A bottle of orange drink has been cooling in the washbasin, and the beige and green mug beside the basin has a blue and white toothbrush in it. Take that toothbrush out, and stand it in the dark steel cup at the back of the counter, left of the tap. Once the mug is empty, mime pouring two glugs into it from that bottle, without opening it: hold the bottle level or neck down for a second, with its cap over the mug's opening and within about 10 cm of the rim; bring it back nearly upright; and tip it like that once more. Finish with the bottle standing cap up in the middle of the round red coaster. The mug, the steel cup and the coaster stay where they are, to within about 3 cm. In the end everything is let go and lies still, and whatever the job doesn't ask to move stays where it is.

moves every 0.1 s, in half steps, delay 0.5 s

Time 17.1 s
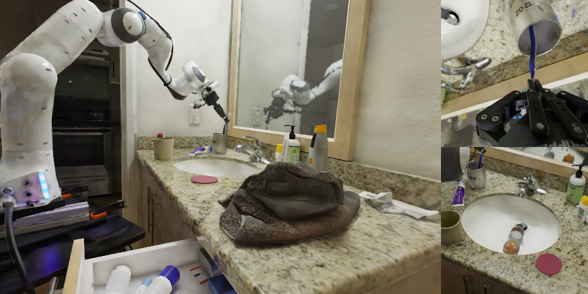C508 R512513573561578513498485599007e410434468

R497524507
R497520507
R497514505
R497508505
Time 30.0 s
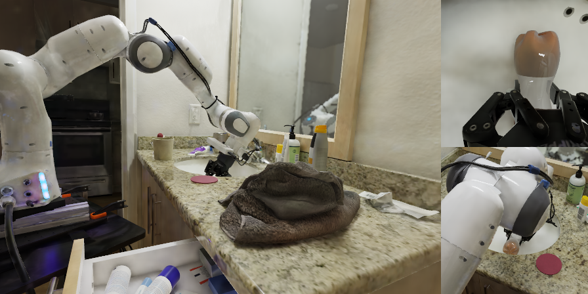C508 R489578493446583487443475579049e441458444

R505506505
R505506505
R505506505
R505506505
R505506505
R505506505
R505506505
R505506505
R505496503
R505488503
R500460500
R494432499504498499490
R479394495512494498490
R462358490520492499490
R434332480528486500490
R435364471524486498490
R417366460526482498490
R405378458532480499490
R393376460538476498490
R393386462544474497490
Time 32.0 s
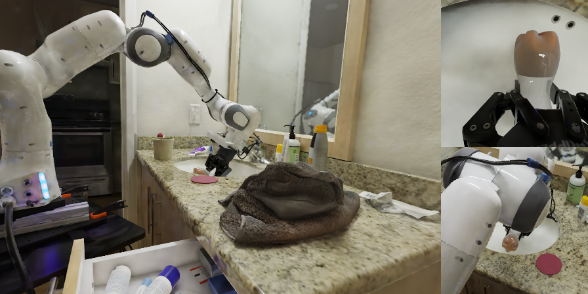C508 R489569495446584491443472577049e439452443

R395400461546472495490
R398420465548472495490
R400436469547472493490
R403444472549470492490
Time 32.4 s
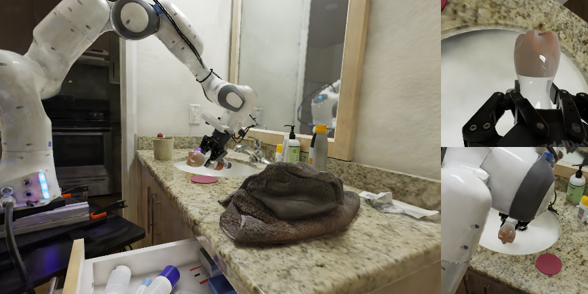C508 R483551495446584500439461568049e432436436

R405448474549470492490
R407448476549470491490
R408448478549472491490
R410450477549472491490
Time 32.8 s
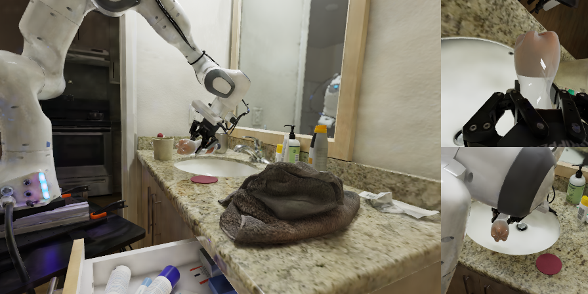C508 R473538494445582515433446550049e422422429

R408450478547472491490
R405450476547472491490
R404448478547470493490
R404448478549470492490
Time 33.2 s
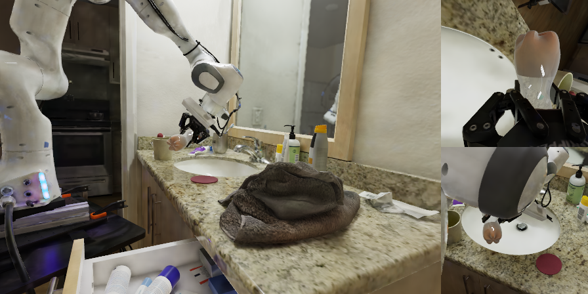C508 R463532495443576530428436525049e414415424

R404452478549470492490
R402458479550472494490
R398466481550472494490
R396472481550472494490
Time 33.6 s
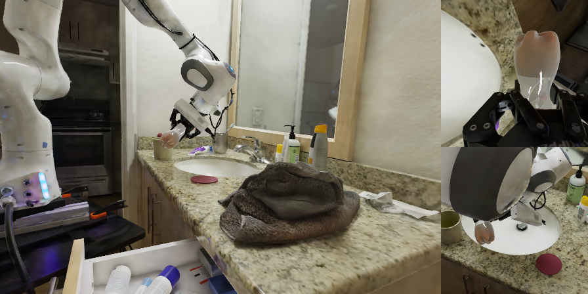C508 R455526496441568543425434500049e407411423

R396476483550472494490
R396478483552474494490
R397478485552474494490
R397478485552474494490
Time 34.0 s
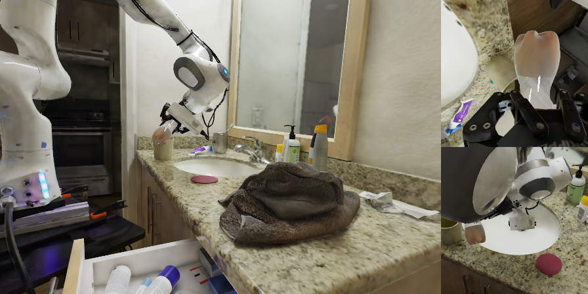C508 R445520496436556552425439473049e402409422

R397476485552474494490
R419480486538480496490
R425482485534482497490
R429482486534484497490
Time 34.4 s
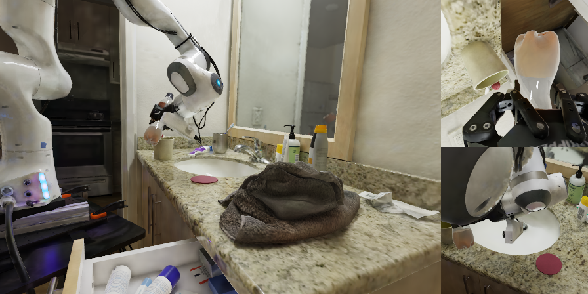C508 R434517497429543556429450450049e401408422

R431482486534484499490
R441484487526488500490
R447486486522488501490
R452486487520490501490
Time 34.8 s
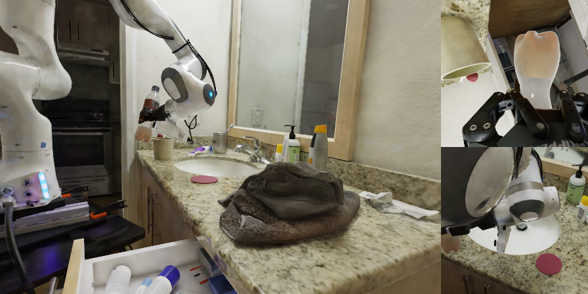C508 R424515497424532557435465433049e401408422

R452484487520490499490
R450484487520490499490
R452484487518490499490
R452486487518490501490
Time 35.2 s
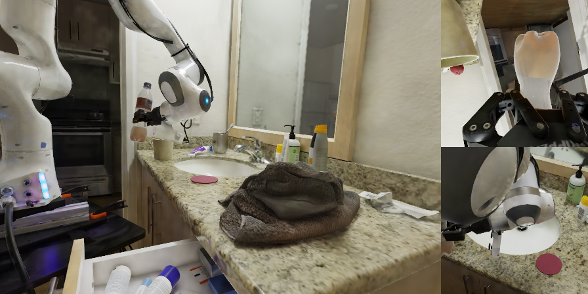C508 R418514497421525556439475425049e402409422

R453486485516490502490
R459486486514492500490
R463488485510494500490
R467488485506496501490
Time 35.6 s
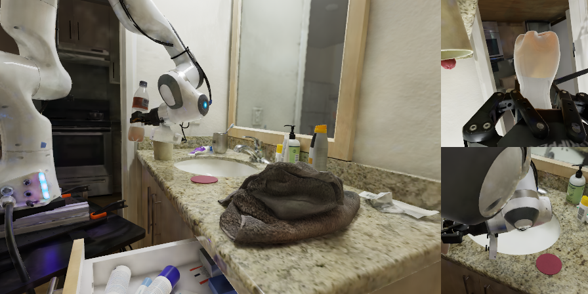C508 R415514498419521555442482421049e403409422

R469488484
R469488484
R471488484
R476490486
